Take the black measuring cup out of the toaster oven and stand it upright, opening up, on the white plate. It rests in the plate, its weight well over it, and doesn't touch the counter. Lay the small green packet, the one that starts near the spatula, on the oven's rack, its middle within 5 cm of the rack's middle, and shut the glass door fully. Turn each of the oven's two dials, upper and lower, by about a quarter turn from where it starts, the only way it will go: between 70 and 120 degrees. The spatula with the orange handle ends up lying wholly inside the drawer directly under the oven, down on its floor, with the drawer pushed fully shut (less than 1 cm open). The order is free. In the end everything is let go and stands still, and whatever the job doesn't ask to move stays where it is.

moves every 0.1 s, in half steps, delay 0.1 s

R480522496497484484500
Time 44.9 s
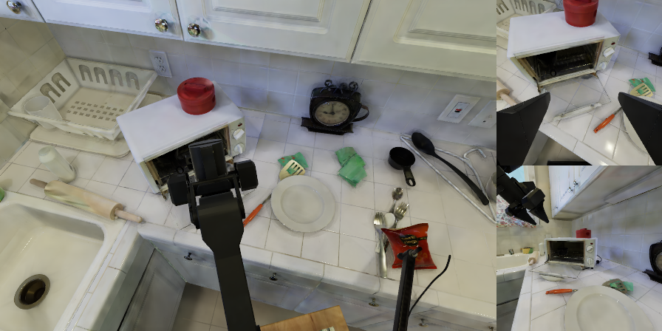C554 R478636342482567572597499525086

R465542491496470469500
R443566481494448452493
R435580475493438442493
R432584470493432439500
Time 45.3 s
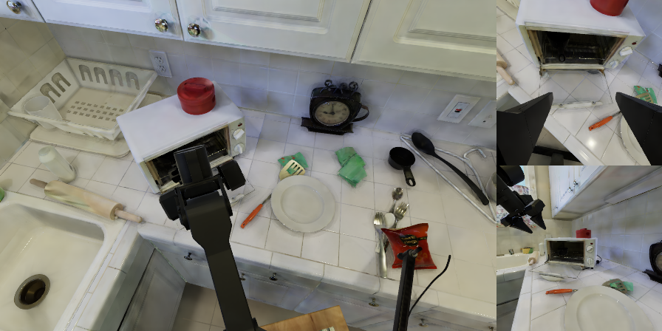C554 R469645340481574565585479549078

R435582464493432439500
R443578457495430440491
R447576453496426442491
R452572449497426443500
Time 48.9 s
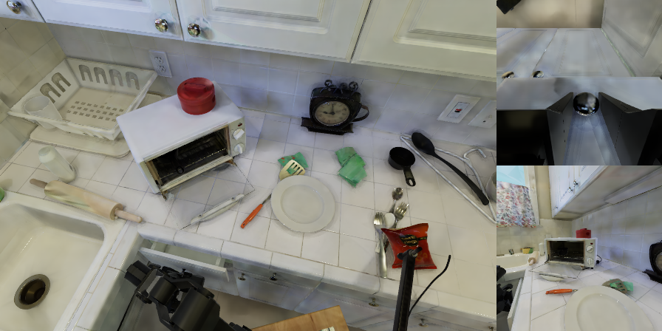C554 R439741305510590542403500523027

R476500390
R475502388
R475500391
R475500391497500500490
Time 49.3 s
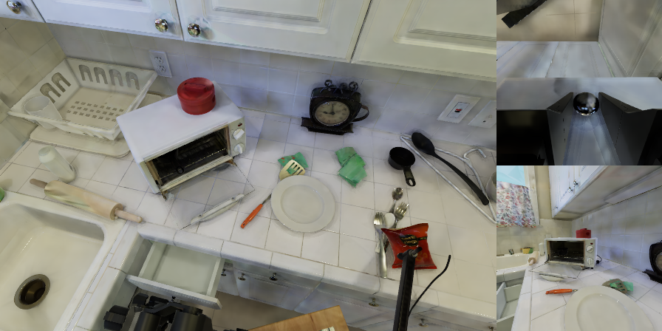C554 R434741284509590543403499522027

R479500414
R485500441
R493500474
R495500491
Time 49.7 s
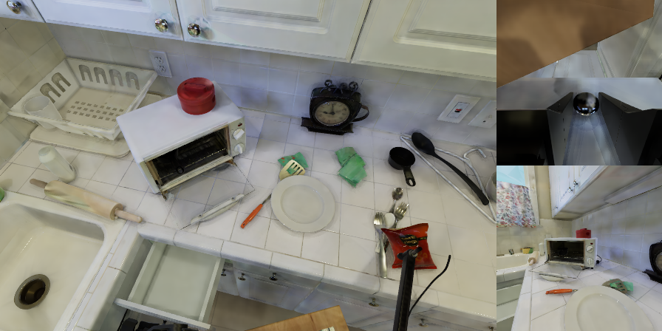C554 R430741269509590542403499522027

hold
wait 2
R497498500499500501519
R499498499499500501519
R496472487499500501518
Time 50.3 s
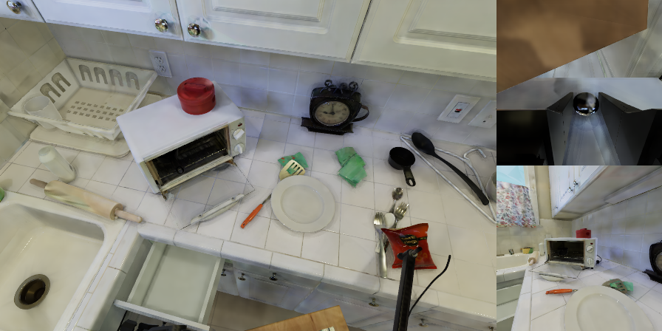C554 R430741268509591541403499523036

R497446479
R500408476500496500500
R502382482500492500500
R509364495500486500500
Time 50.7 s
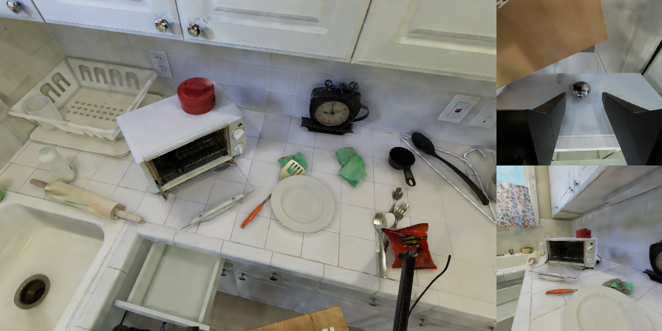C554 R429728264507591541402498521044

R515362505501484499500
R511376525501488499500
R508394541
R512422570497504500500
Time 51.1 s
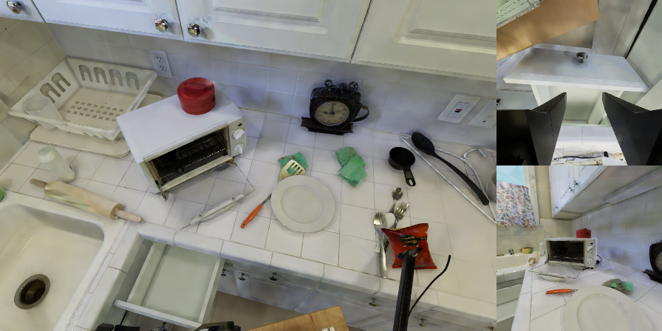C554 R430702266504591541401499512044

R517440587496510498500
R524464610497518500500
R533478621497522500500
R549492629496526501495
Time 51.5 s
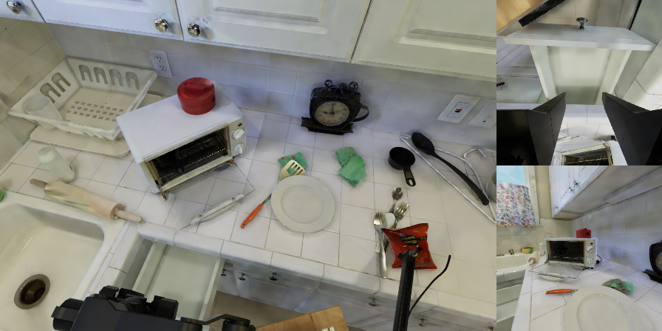C554 R434692285508592538402500521044

R556496630497526503495
R573500623499526501500
R582496618500524500500
R596496607500524500500
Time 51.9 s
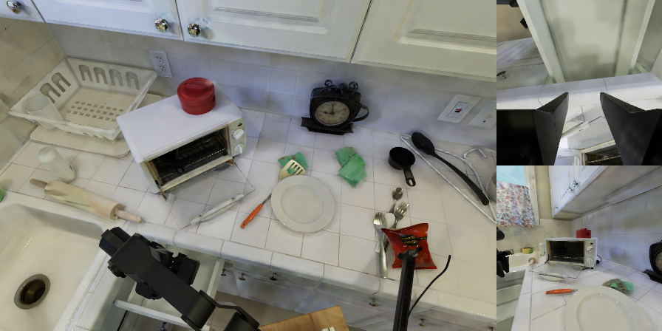C554 R449691314515593534409500540039

R602496599500524500500
R613498587501524499494
R619494578503524500494
R627494563501522499500
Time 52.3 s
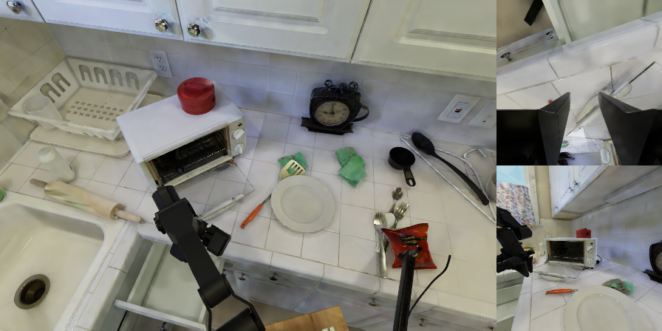C554 R468691331520593532416500554033

R632494556503522497500
R603496537503516497500
R571496522501512499500
R531498507
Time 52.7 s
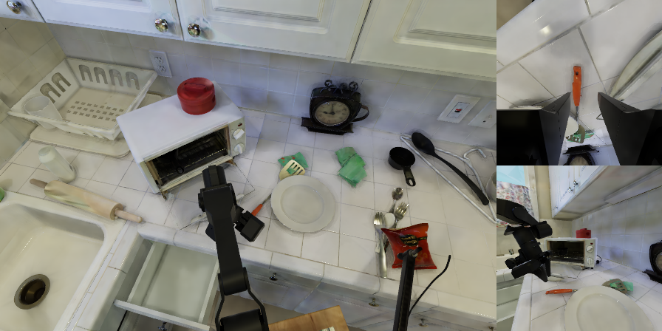C554 R491690341525592530423500564033

R510500502
hold
hold
hold
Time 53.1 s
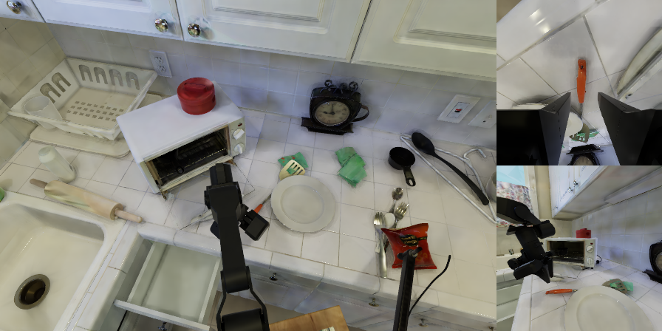C554 R493690341525592530424499565033

hold
R511536509
R519568521
R519572521
R513556518
R508528509500498500467
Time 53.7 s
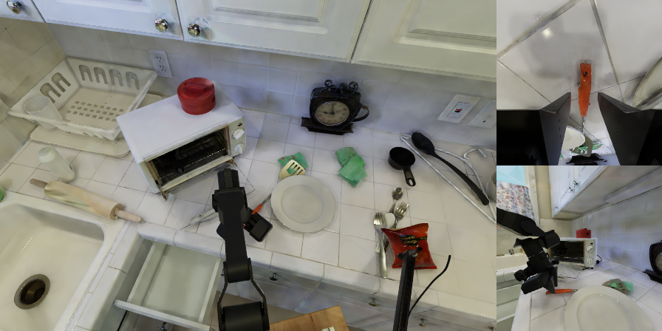C554 R497702345525592529425499566033

R503512503500498500467
R501502501500500500482
R499500501500500500487
R500500500500500500487
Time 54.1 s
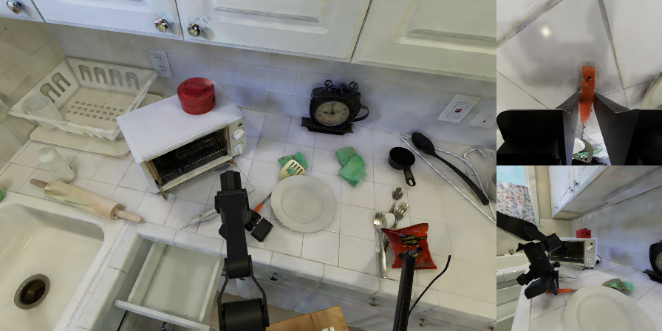C554 R497703345525592530424499565014

R499500499500500500487
R490492507503484497490
R479482516506468495490
R477466504504474496490
R482454489503490497490
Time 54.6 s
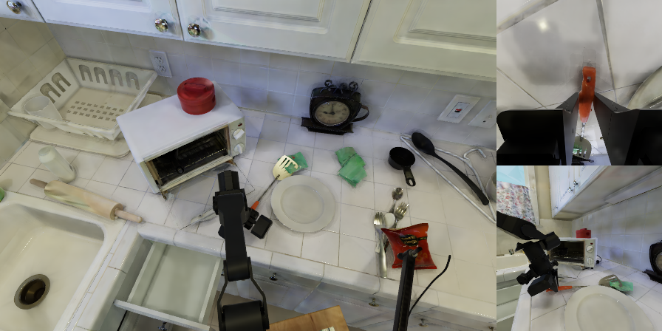C554 R495702346522591534416500555014

R489438488
R495426491
R499450496
R501482499
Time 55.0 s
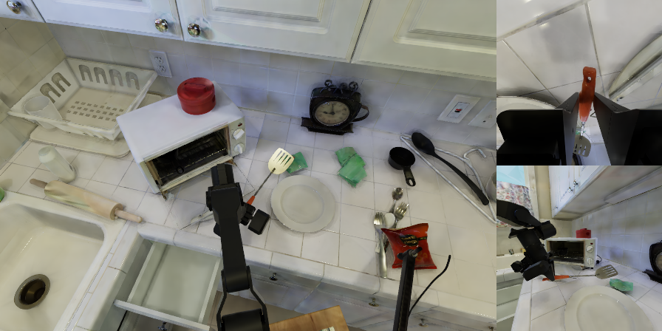C554 R492690344522591535415500553014

hold
hold
hold
R480500472499496501490
R459500443499492501490
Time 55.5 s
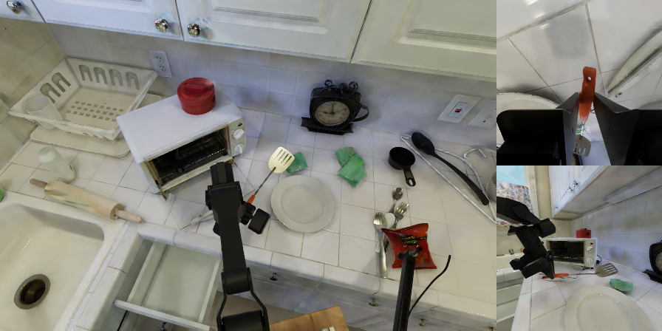C554 R492689344522591535415500553014

R435500410497488503490
R426498391496484501490
R420498384499482501490
R420498384499482501490
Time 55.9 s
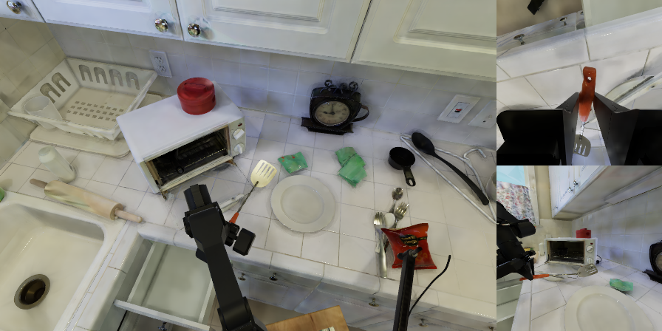C554 R479689325517592535410500544014

R420500384497484503490
R420498384497484503490
R420498384496484501490
R420498384496482501490
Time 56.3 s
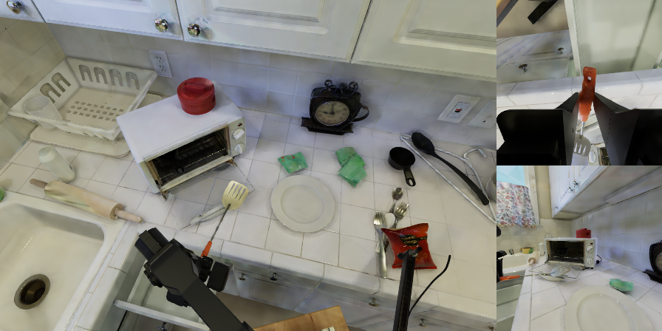C554 R462688302512593536405500533014

R420496384497482503490
R420496384497482503490
R418494385497484503490
R418496385497484503490
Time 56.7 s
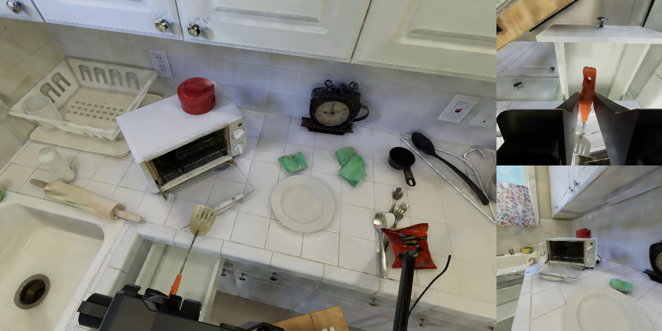C554 R445688278506593535402499520014

R421500391494486503490
R423502400491486502490
R441524429481494503490
R457542450474500504490
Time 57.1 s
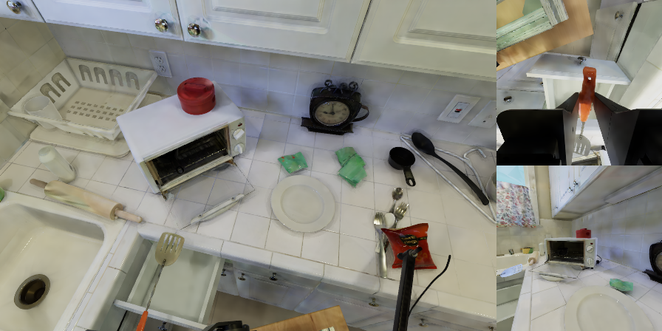C554 R429689257501595531401498511014

R480570499463512504490
R497586532456518505490
R511580569467516505490
R513562580481510506490
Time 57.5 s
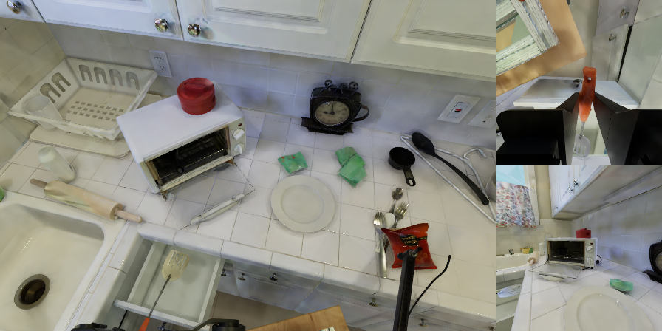C554 R427703259500600506402499520014

R518546597499504501490
R520540606507502499490
R521542607514500498490
R521548607517500498490
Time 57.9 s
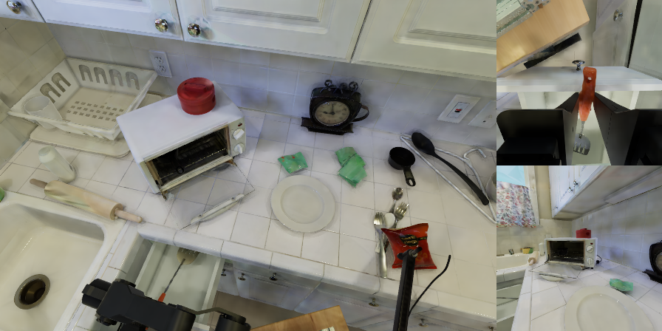C554 R431713278500600504403499524014

R520556603520500495490
R522562599522500494490
R519568593524500494490
R517572587527500494490
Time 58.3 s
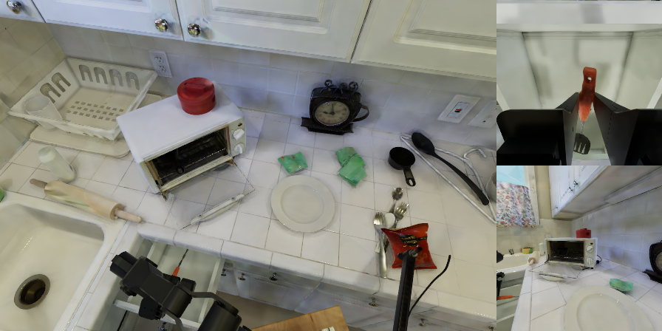C554 R435725298503598518403499523014

R513578577530500494490
R513580569532502493490
R510570547526500493490
R507560534520500495490
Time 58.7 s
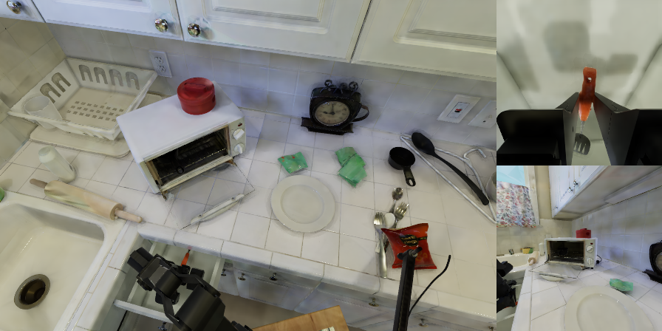C554 R438740312507593536403498523014

R505540517510500499490
R501524507
R499508501
hold
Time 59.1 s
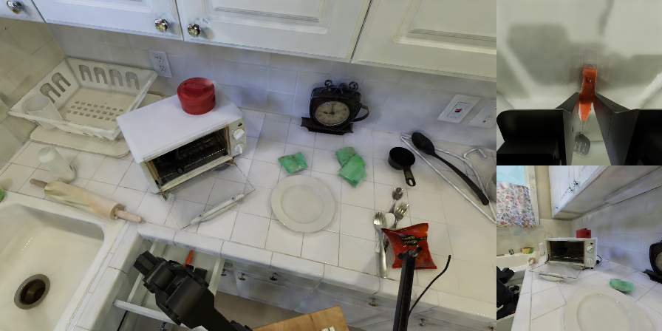C554 R439747315508590542403498523014

hold
hold
R500500500500500500517
R499498501500500500517
R500470497500500500516
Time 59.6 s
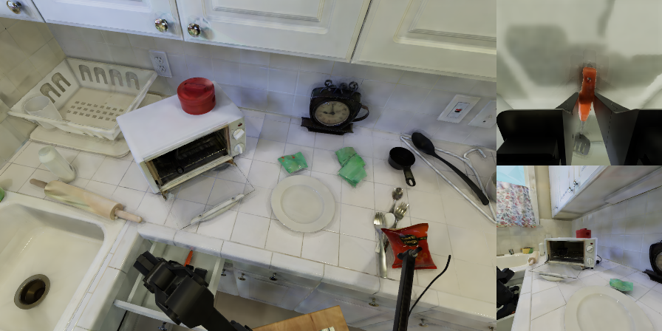C554 R439748315508590542403498523023

R499442496
R498406486498500504500
R496384471497500506500
R492378456497500511500
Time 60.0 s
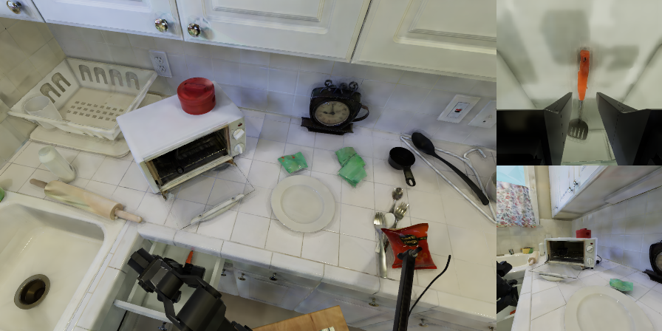C554 R439734313507590542403497522030

R489382443495500512500
R486412419494500508493
R484438401494500503493
R481470380496500496488
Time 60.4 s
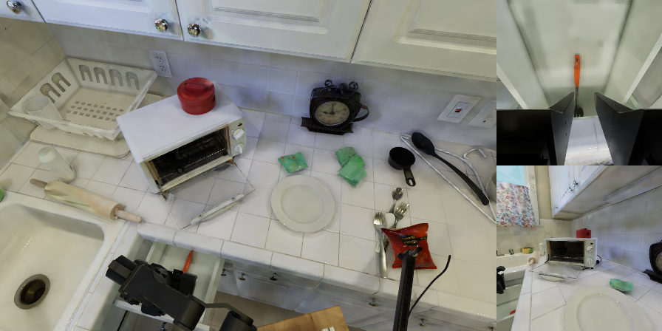C554 R436713300501592539403492522022

R477486370497500494491
R476500368498500491491
R475506374496502490500
R484540417499502493495
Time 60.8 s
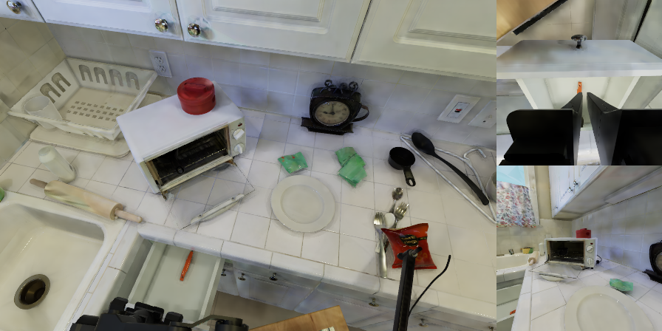C554 R431711274505592538403497522003

R492570456
R499590493
R500592506
R499566511
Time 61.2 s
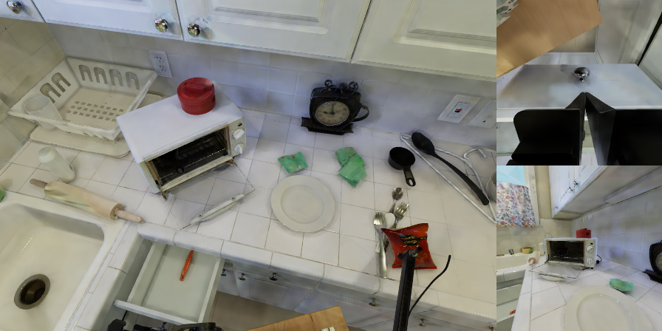C554 R430725266508592538403499523000

R501538510
R501514504
R501506501
hold
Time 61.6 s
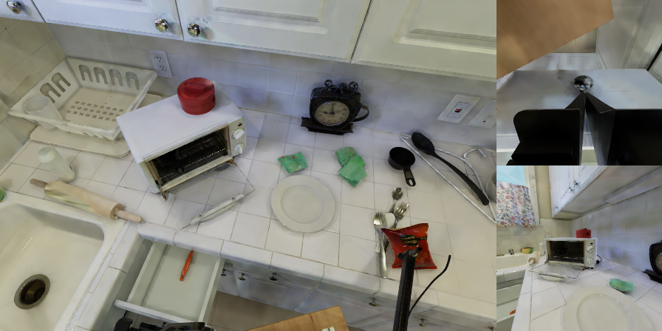C554 R430732268508592538403499523000

hold
R501500507
R505502514
R506500524
R507500532500500503500
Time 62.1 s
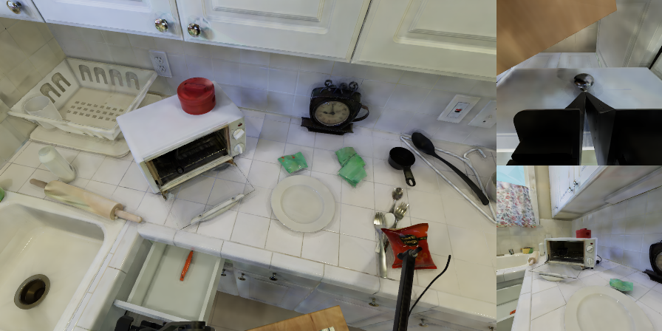C554 R430732270508592538403499523000

R510500547503500506500
R513500559504500507500
R518500580507500507500
R521500595507500510500
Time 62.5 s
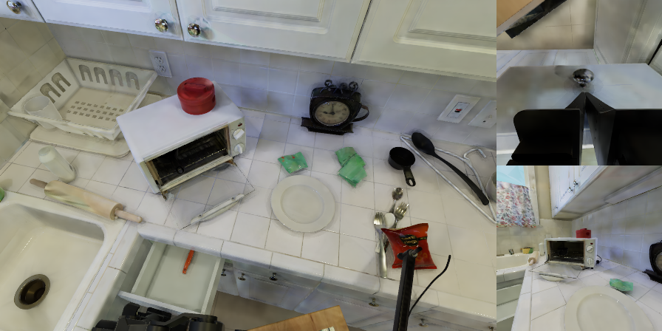C554 R433732279504592538403495523000

R523498603509502513500
R522498602509500513500
R522500599520502519500
R522500599531506526500
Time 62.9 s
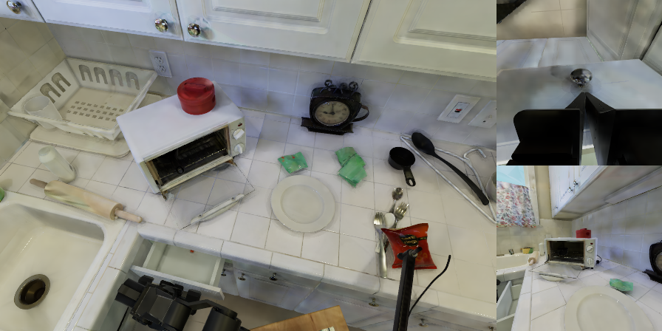C554 R437732299496590544404484523000

R519498590533508527500
R517498582530508524500
R514498566525506518500
R513498556519506515500
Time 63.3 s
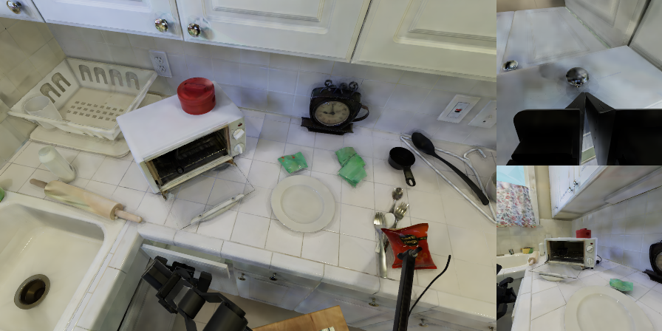C554 R441732315483577562409463522000

R509498543509502510500
R507496537505502506500
R506498524
R503498516501500501500
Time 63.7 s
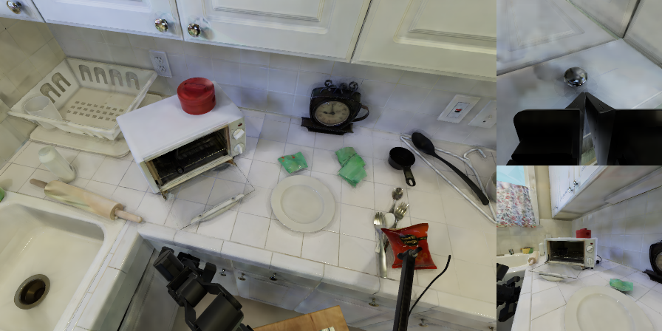C554 R443731323480572567412456521000

R502500509
R501498504
hold
hold
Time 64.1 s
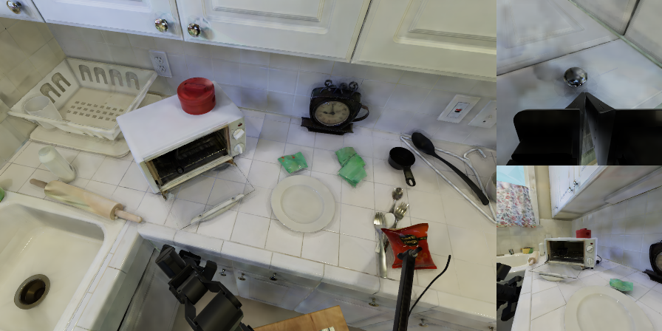C554 R443731324479572567413456520000

R494482478492498491500
R488466454483496481500
R486426443476494476500
R489396440474494475500
R487384458478502490500
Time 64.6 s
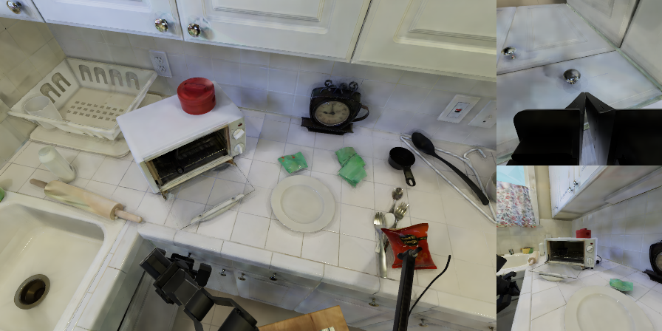C554 R440718315489583555406473522000

R484388474481510503500
R478414506486526526514
R473436524489540542508
R472456544490550555511
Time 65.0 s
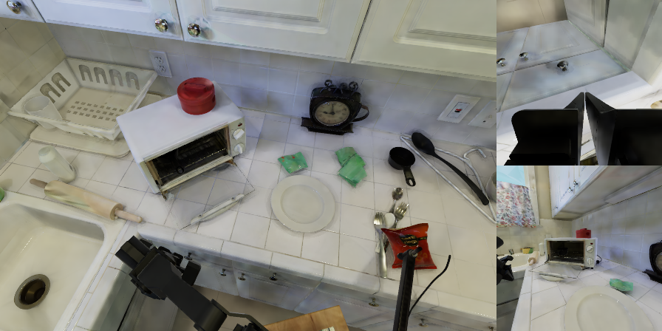C554 R437702314487586549413467536006

R467460554491554562500
R472464568489558569513
R475464574489558572505
R483464583489558577511
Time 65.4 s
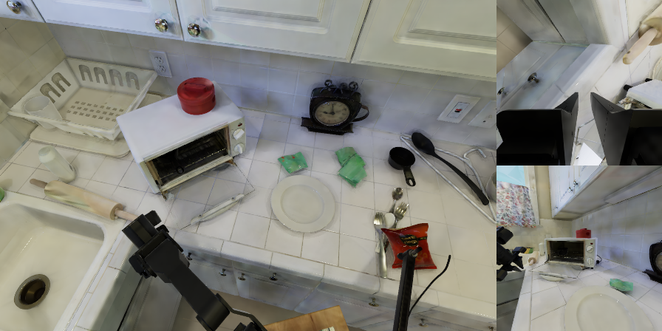C554 R433694327470580552455440566017

R487462587489556580507
R499462592487554581511
R507458591487550584507
R521458589487546587511
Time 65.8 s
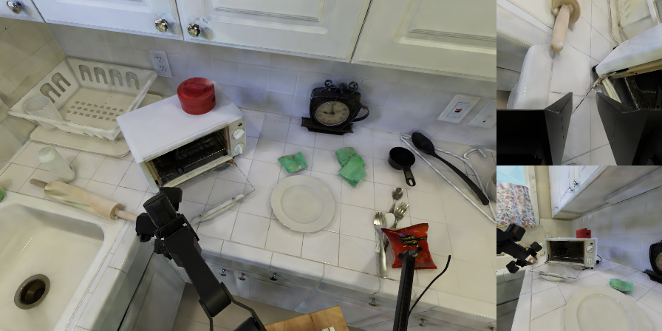C554 R433686345454562563521438576031

R531458588485542588507
R544456584484536590511
R554454581485532591507
R549464558489522572507
